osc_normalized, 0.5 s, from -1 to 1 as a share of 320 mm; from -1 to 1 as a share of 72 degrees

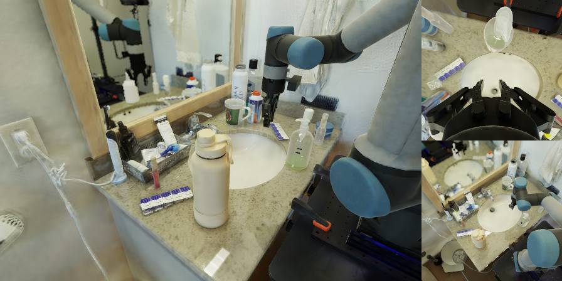R 416 -130 140, 0 0 -100, -17 99 0, 40. Camera 121 582 499, 53 -67 -51, -79 -62 0

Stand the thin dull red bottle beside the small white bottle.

[0.181, 0.383, 0.040, 0.000, 0.000, 0.000, 0.05]
